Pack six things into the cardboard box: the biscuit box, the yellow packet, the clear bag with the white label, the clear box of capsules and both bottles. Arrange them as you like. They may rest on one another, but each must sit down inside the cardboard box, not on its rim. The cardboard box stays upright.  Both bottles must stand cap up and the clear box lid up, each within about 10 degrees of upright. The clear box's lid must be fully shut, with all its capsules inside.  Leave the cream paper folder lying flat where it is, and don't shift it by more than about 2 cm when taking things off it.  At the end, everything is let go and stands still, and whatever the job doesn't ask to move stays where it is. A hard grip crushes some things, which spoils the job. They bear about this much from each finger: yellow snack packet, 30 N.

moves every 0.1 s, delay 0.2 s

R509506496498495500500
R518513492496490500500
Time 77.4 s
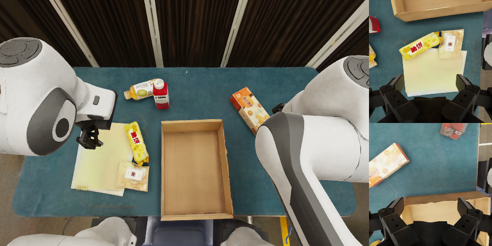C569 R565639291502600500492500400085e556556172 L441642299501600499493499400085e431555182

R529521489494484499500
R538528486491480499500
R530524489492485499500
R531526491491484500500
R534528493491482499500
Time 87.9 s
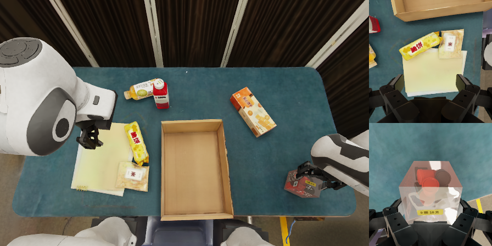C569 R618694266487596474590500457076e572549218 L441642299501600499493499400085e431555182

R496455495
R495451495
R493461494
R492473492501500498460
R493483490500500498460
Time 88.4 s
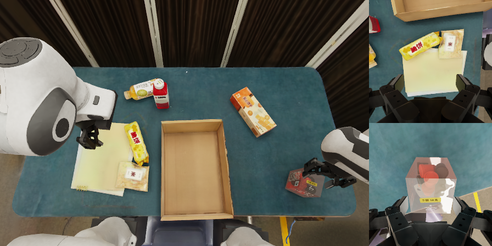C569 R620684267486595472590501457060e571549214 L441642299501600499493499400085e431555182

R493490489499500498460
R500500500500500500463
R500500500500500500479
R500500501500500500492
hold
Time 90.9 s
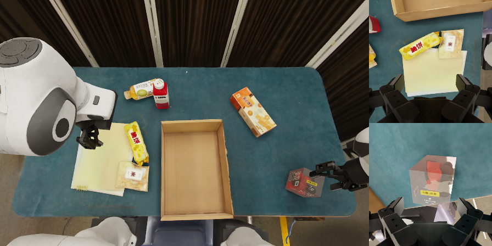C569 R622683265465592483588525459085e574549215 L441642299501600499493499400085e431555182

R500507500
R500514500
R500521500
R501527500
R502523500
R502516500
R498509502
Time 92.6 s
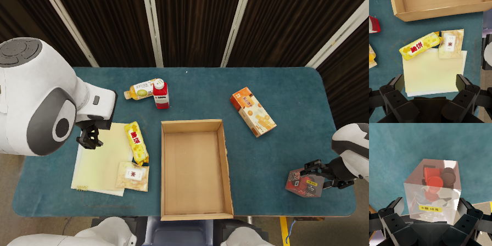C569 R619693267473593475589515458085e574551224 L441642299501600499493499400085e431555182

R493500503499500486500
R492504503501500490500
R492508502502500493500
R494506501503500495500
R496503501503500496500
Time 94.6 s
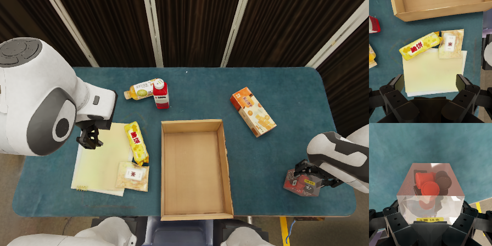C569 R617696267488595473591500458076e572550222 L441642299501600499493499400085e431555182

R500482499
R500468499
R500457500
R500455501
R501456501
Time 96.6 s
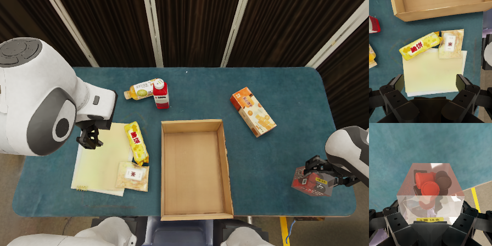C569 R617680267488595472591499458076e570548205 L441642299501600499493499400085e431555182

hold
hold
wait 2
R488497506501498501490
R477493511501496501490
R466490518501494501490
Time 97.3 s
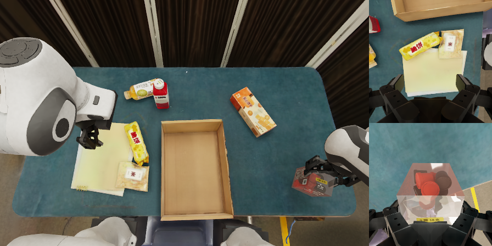C569 R618680267488595471591499458076e570548206 L441642299501600499493499400085e431555182

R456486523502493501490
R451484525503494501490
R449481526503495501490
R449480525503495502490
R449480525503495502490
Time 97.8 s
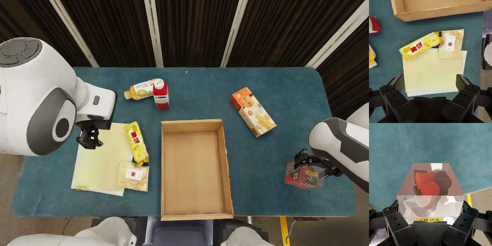C569 R607678275493595469595497469076e568548207 L441642299501600499493499400085e431555182

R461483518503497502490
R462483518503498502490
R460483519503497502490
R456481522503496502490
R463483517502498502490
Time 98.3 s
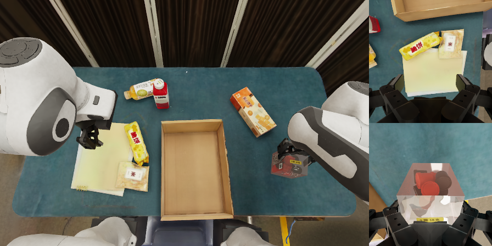C569 R594674283495595469598498478076e567548207 L441642299501600499493499400085e431555182

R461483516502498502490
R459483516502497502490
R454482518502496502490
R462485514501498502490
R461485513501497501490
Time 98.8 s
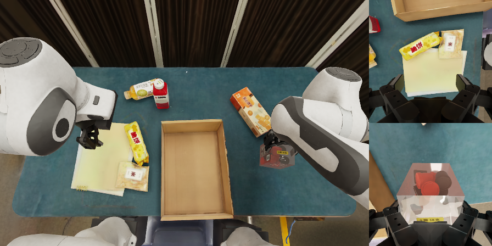C569 R581670291497595470599498486076e565548208 L441642299501600499493499400085e431555182

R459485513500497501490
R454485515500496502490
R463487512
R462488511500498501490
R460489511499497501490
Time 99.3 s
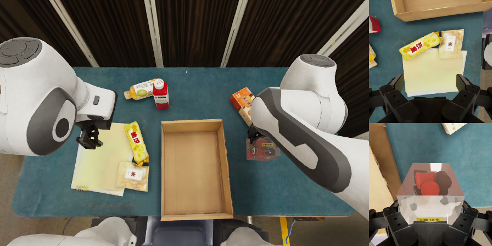C569 R567665296500596471600499495076e564548209 L441642299501600499493499400085e431555182

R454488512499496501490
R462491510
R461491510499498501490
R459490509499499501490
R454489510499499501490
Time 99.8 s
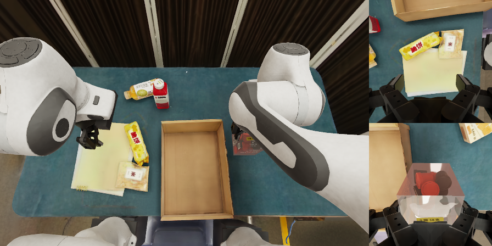C569 R554662299502596471600499503076e562548210 L441642299501600499493499400085e431555182

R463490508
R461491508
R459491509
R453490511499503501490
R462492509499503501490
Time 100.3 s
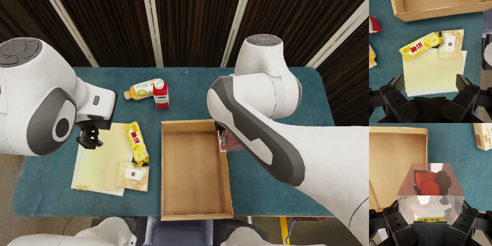C569 R541659302503596471600499507076e559548214 L441642299501600499493499400085e431555182

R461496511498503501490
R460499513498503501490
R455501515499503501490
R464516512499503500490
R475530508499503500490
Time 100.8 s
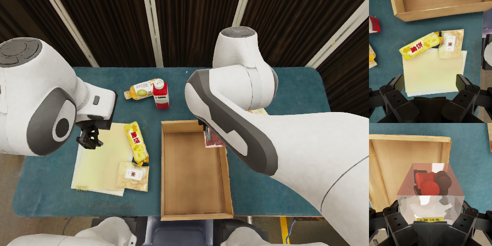C569 R527658306503596471600500507076e556549220 L441642299501600499493499400085e431555182

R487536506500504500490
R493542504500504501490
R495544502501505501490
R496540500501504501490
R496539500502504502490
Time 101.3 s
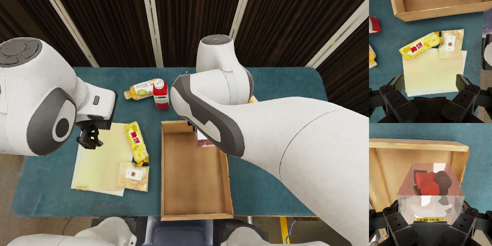C569 R522671308504595468600498508076e551551229 L441642299501600499493499400085e431555182

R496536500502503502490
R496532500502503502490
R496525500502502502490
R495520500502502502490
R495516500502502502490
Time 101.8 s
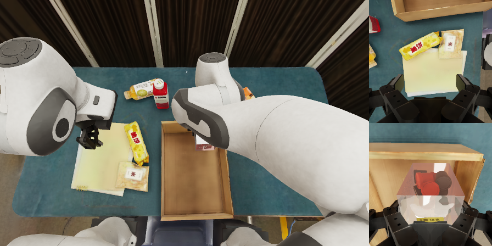C569 R522686308504595468600498506076e548554237 L441642299501600499493499400085e431555182

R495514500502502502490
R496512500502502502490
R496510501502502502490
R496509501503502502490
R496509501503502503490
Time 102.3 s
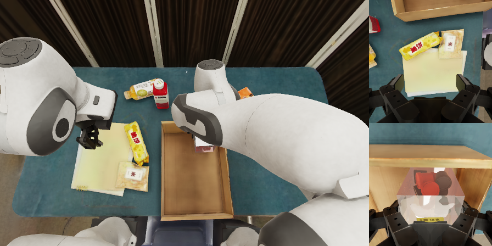C569 R522692308504594467600498506076e547555241 L441642299501600499493499400085e431555182

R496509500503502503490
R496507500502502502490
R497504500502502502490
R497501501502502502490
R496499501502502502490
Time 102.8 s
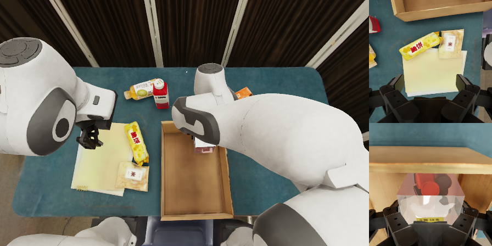C569 R522695308504595468600498506076e546556243 L441642299501600499493499400085e431555182

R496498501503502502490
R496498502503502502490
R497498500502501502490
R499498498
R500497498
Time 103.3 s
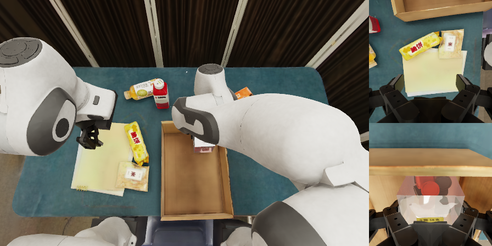C569 R521695309502595469600499505076e546557243 L441642299501600499493499400085e431555182

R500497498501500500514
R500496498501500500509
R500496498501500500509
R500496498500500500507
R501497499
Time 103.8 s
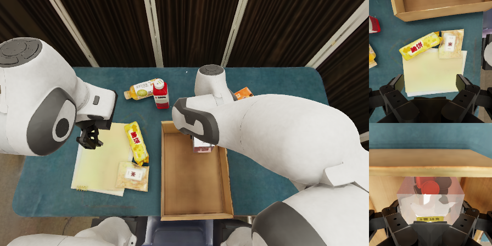C569 R521696309502595469600500505085e546556243 L441642299501600499493499400085e431555182

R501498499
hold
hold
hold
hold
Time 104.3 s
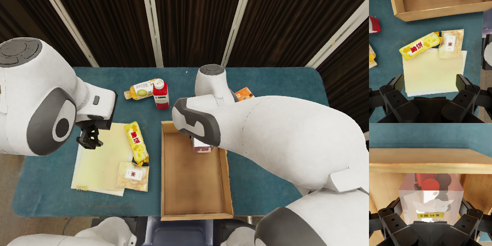C569 R521695308501595470600500505085e546556242 L441642299501600499493499400085e431555182

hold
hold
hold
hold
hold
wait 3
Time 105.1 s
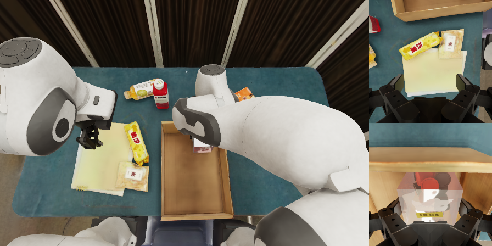C569 R521695308502595469600500505085e547556241 L441642299501600499493499400085e431555182

R499496501
R499491501
R499486502
R500482502
R500472501
R501464501
R513463508502497498500
R525465515504494496500
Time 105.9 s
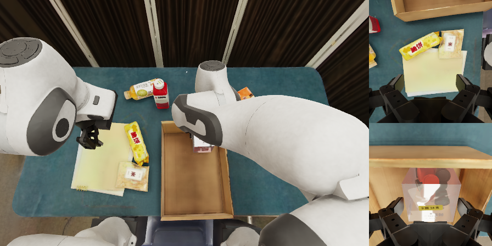C569 R520689308501595468600500505085e548555239 L441642299501600499493499400085e431555182

R533472519504492495500
R541483522504491494500
R546491525503490493500
R549497527503490493500
R538499521502492494500
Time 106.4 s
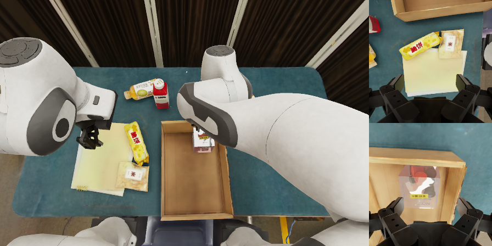C569 R529679314506596472599497512085e551552234 L441642299501600499493499400085e431555182

R538503523502492494500
R540505526501491493500
R544507530502490492500
R536509526501492493500
R537511528501492493500
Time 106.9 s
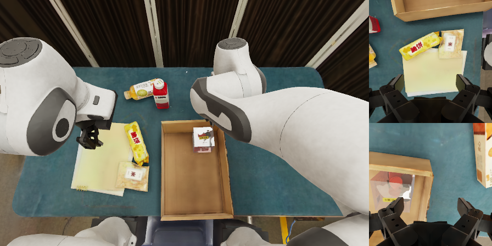C569 R542677320514596476597492521085e552553236 L441642299501600499493499400085e431555182

R539513531501491493500
R544514534502490493500
R536513530502492494500
R538516531502492494500
R539518532502491493500
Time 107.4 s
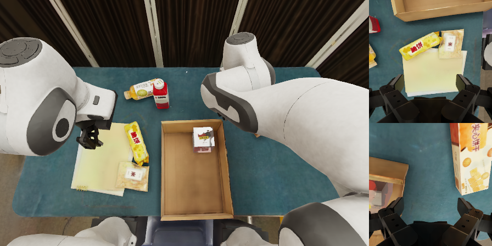C569 R554678328521595478594486530085e553555240 L441642299501600499493499400085e431555182

R543520535502490492500
R535518529502492494500
R533523528502492494500
R531525527502491494500
R530526526502491494500
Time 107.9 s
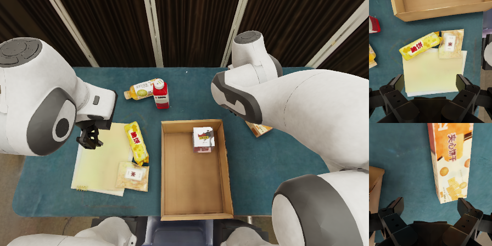C569 R566682335528594481591481537085e553558246 L441642299501600499493499400085e431555182

R528525525501492494500
R523521522501494495500
R518521519501494496500
R514520517502494496500
R511519515502495497500
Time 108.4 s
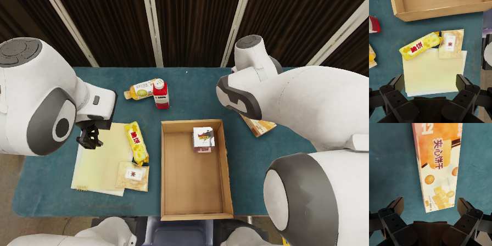C569 R573688339533593483587477543085e553561252 L441642299501600499493499400085e431555182

R510518513502495497500
R510517513501496497500
R511517512501496497500
R511518513502496497500
R510516513502496497500
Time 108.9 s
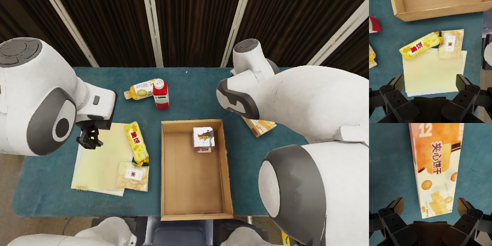C569 R574692340535592484586475545085e552563255 L441642299501600499493499400085e431555182

R509513512502496497500
R508511511502497498500
R508509511502497498500
R507508511502498498500
R507508511502498498500
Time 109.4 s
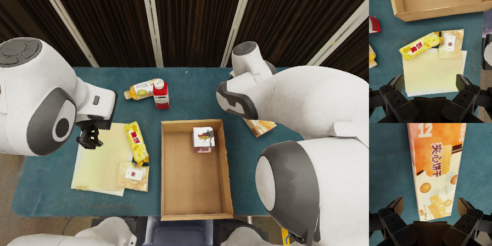C569 R575694341536592484585474547085e552564256 L441642299501600499493499400085e431555182

R506508509
R503507506
R501504503
R498501501
R498498500
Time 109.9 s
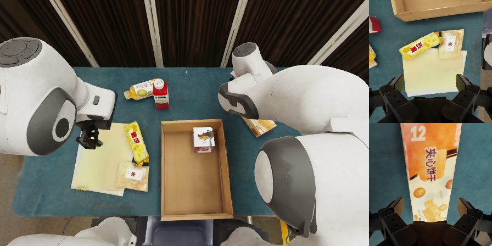C569 R577696343538591487583472548085e553565258 L441642299501600499493499400085e431555182

R498497499
R500497499
R500498498
R501498498
R500498498
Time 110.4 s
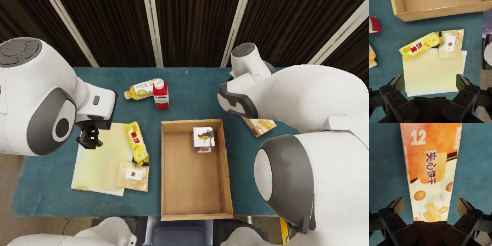C569 R577696344538592487583472548085e553566259 L441642299501600499493499400085e431555182

R500498498
R500498498
R500498498
R500498498
R500498498
R500498498
R500498498
R500498498
R500498498
R500498497
R500499497
R500500497
R500500497
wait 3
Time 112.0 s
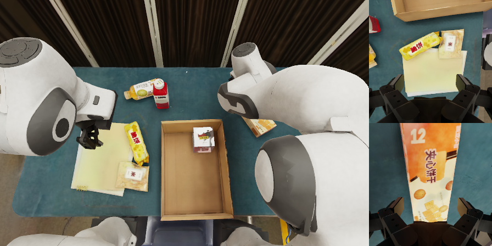C569 R577696344538591487583472548085e553565258 L441642299501600499493499400085e431555182

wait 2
R499508499
R499517497
R499524498
R498530501
R498526505
R499522508
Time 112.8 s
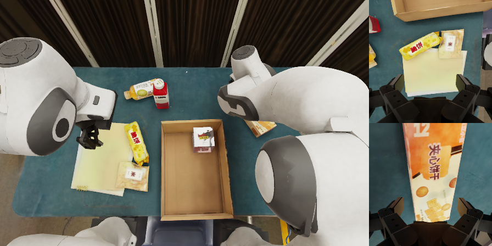C569 R577698341538591486583473548085e553565258 L441642299501600499493499400085e431555182

R503517511
R506513513
R509511515
R511511517
R510512518501499501500
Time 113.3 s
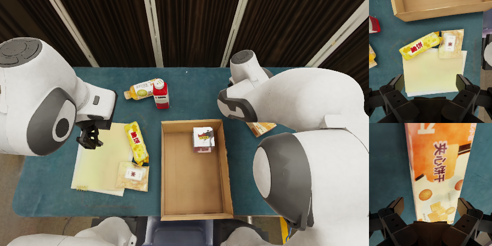C569 R577701340538591485584473548085e553566260 L441642299501600499493499400085e431555182

R509512518500498503500
R506514517498498505500
R504516516497498508500
R501517514496499510500
R500517513495500512500
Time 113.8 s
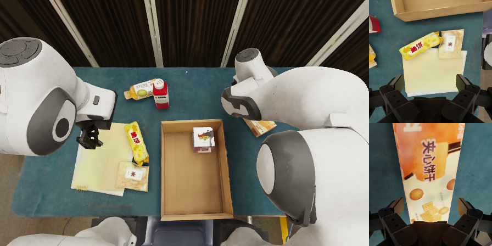C569 R581701342537592485584474549085e555567260 L441642299501600499493499400085e431555182

R499516512494500512500
R499516512494500512500
R498516512494500512500
R498516512494500512500
R497518512494500511500
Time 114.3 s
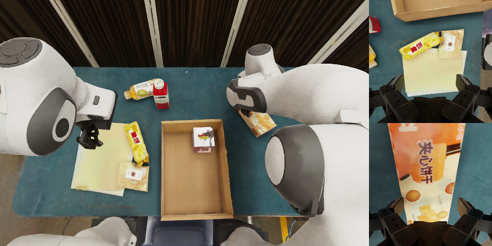C569 R582702342526594480586487550085e559569262 L441642299501600499493499400085e431555182

R497519512495500510500
R496518512496500508500
R495517512497500506500
R495515511498501505500
R495514511499501504500
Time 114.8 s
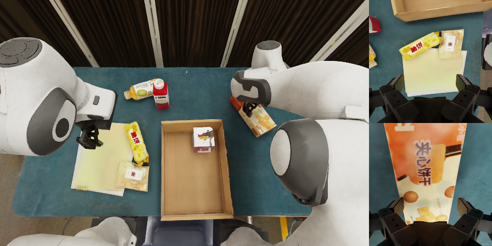C569 R583704343519595475586496551085e561571265 L441642299501600499493499400085e431555182

R495513511500501504500
R495513511500500504500
R496513510500500504460
R497511509500500502460
R497510508501501501460
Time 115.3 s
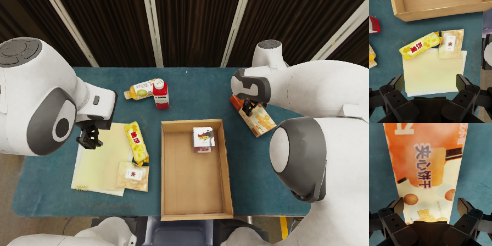C569 R582705343517595473586499551084e562572266 L441642299501600499493499400085e431555182

R499511506501500500460
R496512501500500500460
R494512498500500501460
R493511496499500501466
R494507497500500500482
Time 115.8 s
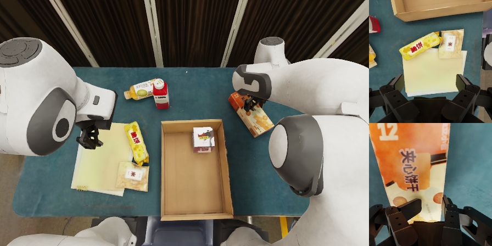C569 R583705346516595474587499550018e562574268 L441642299501600499493499400085e431555182

R496503497500500500495
R497500498
R498497499
R499497499
R499497499
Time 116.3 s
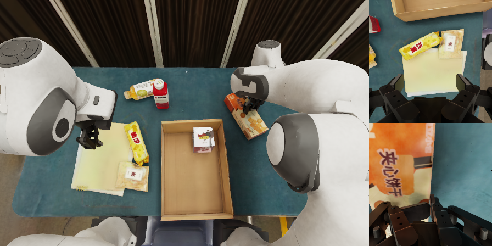C569 R582708346515595473586500550000e562575269 L441642299501600499493499400085e431555182

R499497499
R499497499
R499496499
R499487499
R500477499
R500464498
R501453497
R503450494
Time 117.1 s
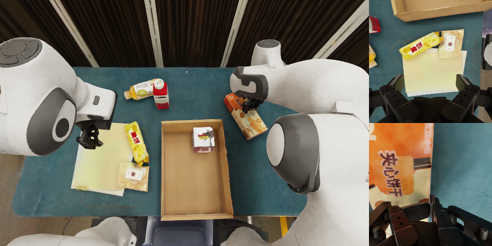C569 R581706347515596475587500550000e562574267 L441642299501600499493499400085e431555182

R504451492
R504465491
R504478491
R504489491
R504494492
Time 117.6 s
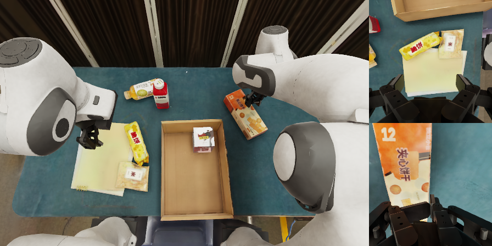C569 R580692348515596476587499549000e561569262 L441642299501600499493499400085e431555182

R505494492
R505493494
R505493495
R505493497
R505495499
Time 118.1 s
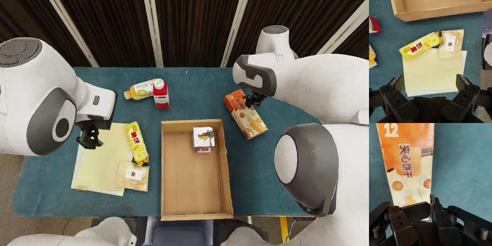C569 R580692346515595474587500549000e561568261 L441642299501600499493499400085e431555182

R504497500
R504499500
R503501500
R501501500
hold
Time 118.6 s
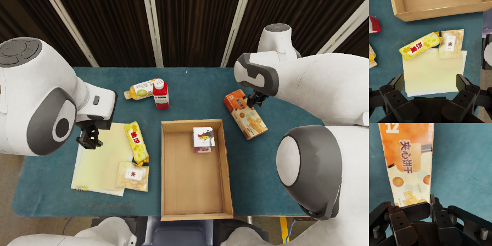C569 R581691345515595474587500550000e562567261 L441642299501600499493499400085e431555182

hold
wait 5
R495504499498501504540
R490507497495502509540
R490507498496502509540
R490508501495503511540
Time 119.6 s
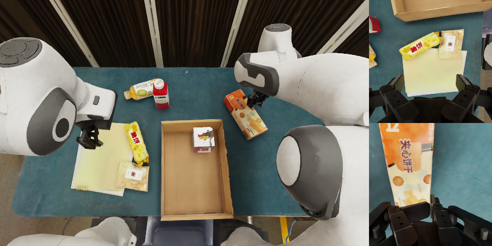C569 R580691344513595472587503550013e562567261 L441642299501600499493499400085e431555182

R490509504495503511540
R489510505495503512540
R491510507497503509534
R492511508497503509521
R491512507496503509508
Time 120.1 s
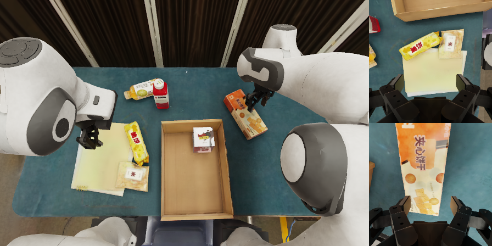C569 R577692341503594466587515548077e564568262 L441642299501600499493499400085e431555182

R490512507496503510500
R491512508496503510500
R494510509497502508500
R496508509498502506500
R497507509499502504500
